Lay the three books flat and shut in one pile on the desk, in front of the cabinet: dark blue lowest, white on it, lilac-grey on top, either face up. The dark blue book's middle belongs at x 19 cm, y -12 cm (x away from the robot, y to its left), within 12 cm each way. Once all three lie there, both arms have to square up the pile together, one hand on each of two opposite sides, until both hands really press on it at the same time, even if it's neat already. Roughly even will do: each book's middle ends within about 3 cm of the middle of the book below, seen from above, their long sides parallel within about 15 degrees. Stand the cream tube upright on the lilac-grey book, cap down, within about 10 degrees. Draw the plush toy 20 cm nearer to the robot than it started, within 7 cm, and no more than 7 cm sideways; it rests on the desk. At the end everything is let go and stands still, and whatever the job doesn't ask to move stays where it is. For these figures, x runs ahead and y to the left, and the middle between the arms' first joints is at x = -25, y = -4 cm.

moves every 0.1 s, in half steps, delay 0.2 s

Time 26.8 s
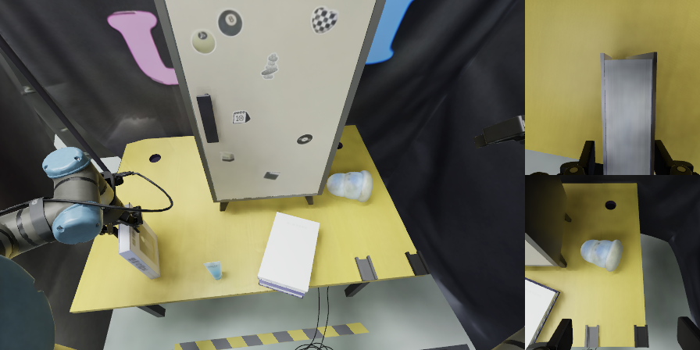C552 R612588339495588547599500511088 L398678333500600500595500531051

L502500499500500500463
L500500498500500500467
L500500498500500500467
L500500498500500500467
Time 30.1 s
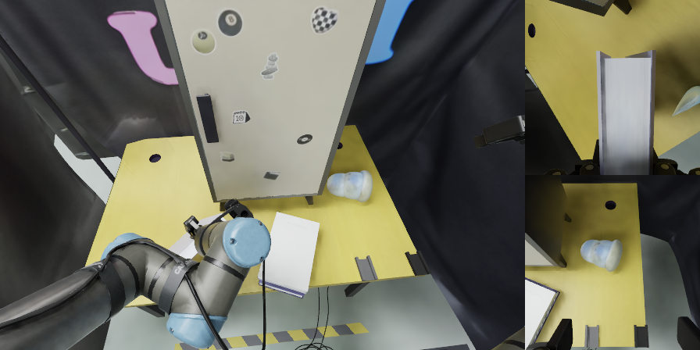C552 R612588339495588547599500511088 L460659318455579542557562445033

L594528485523546518490
L592532483525544516490
L590534482525544514490
L590538482526544510490
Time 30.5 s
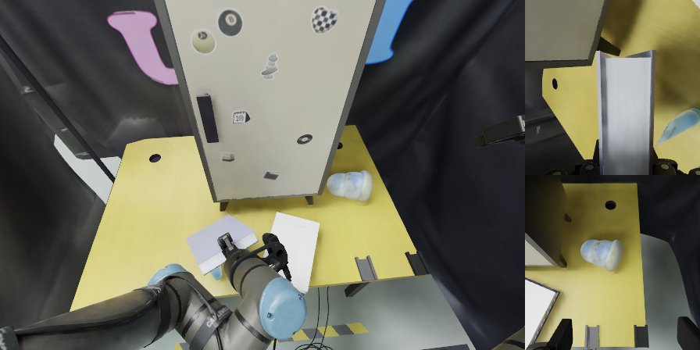C552 R612588339495588547599500511088 L480665314464565567530576443033

L589540482527546508490
L585544481527546506490
L580546482527544506490
L576548489528544504490
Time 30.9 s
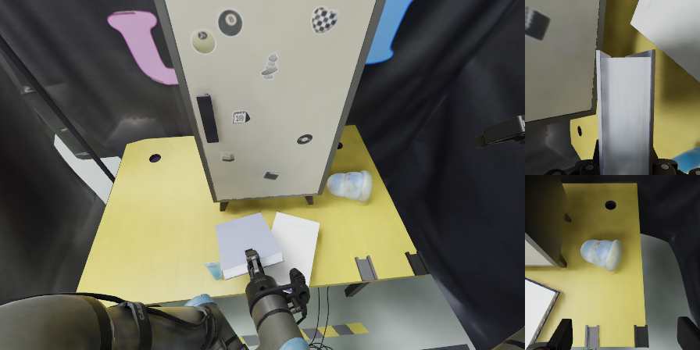C552 R612588339495588547599500511088 L496673311483550585510587451033

L575550497528544502490
L570556510529544501490
L565558519531542497490
L554566531530538495490
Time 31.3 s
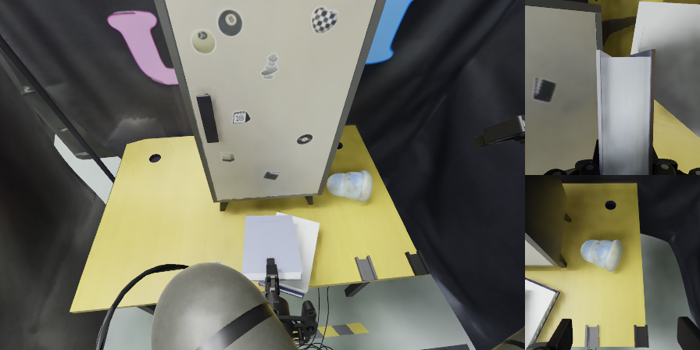C552 R612588339495588547599500511088 L509682311508534594497594466033

L545572535530532495490
L528572529521522497490
L518566521517514496490
L506548510509506498490
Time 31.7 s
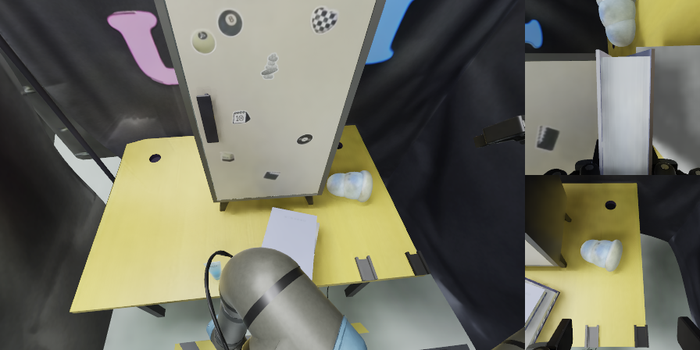C552 R612588339495588547599500511088 L516693316526518595495598482033

L503532505507502497490
L500512500
L500506500
hold
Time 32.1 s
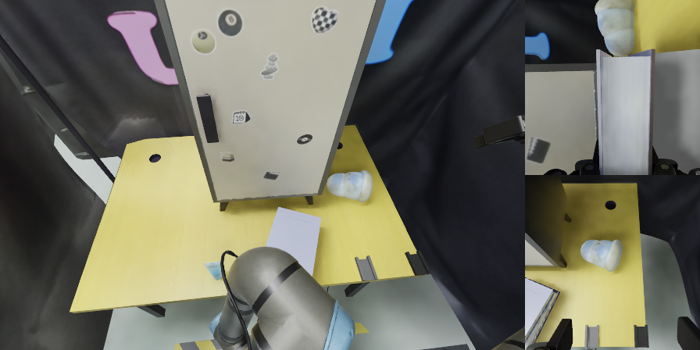C552 R612588339495588547599500511088 L517700317528514595496599487033

hold
L501496504491500502519
L503490507485500505519
R490518498498494500485 L504484511476500507537
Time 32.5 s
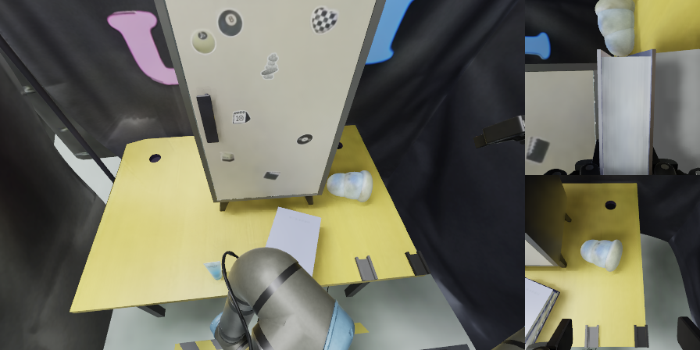C552 R612588339495588547599500511088 L517700317528515595496599486033

R480538497498488500485 L504484511476500507533
R464566496496480501485 L500492500474500506522
R458580494496476501500 L496502489474500506510
R447600492492470500500 L493508478476500507500
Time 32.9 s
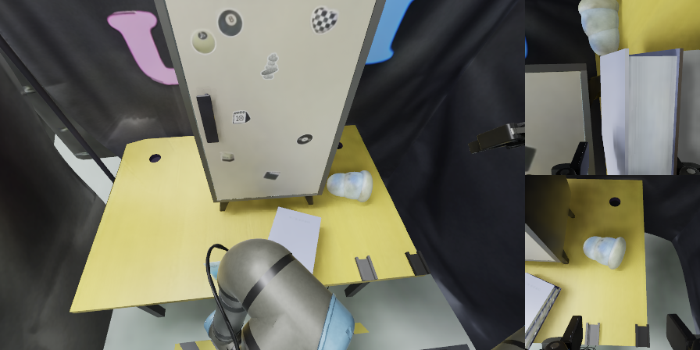C552 R609594338493589545599500517073 L518699319527531591491595471071

R440614492492466500500 L492510473478500507500
R434622493492462500500 L491506469480500506500
R434624491492462500500 L492504465480500506500
R434624491490462498500 L491492467480500506500
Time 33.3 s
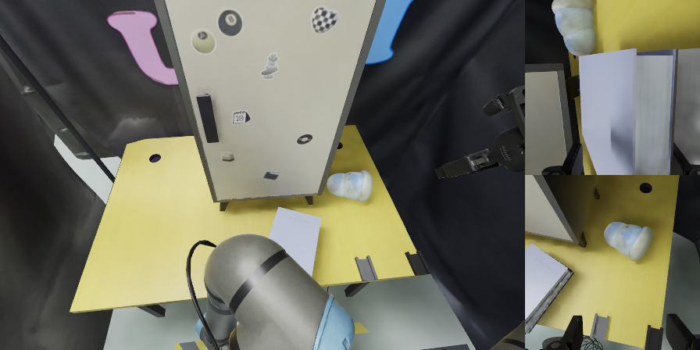C552 R599614337484591538593501536073 L516701314525545585487589457071

R434626491490462498500 L491484467480500506500
R434626491491462496500 L493462478474498506500
R435626489491462496500 L496450489470498507500
R435626489491462496500 L497448520463496510500
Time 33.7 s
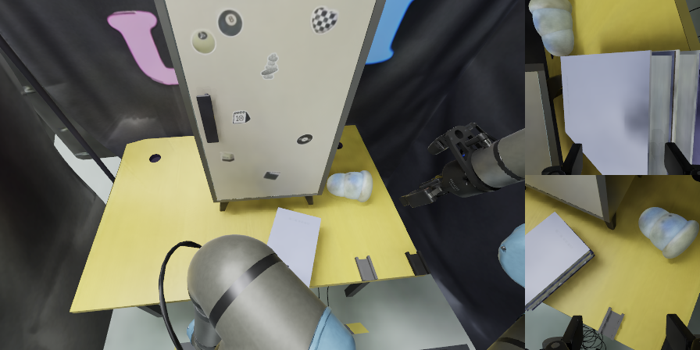C552 R587636335477593528582503558073 L514699308523557579483582445071

R437626489491462496500 L496462544458494511500
R437626489491462494500 L474480566453498507500
R437624489492462492500 L456490572452504505500
R437626487494462492500 L439508578450508503500
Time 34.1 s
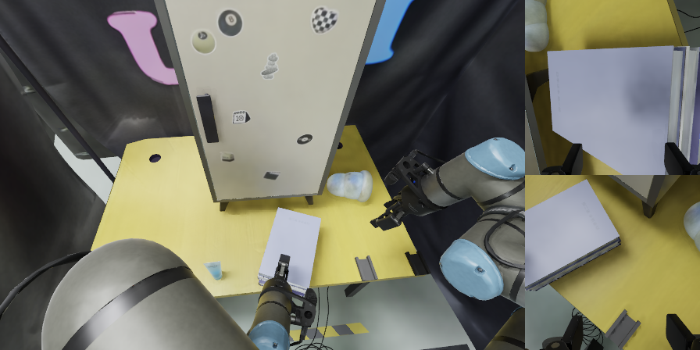C552 R575659333474595517566504575073 L513692314517577561480564425071

R439626488494464492500 L438512582451508501500
R440628486496466491500 L436526581449508498500
R440628486496468491500 L438532580449508498500
R438626483500470492500 L449550576451506499500
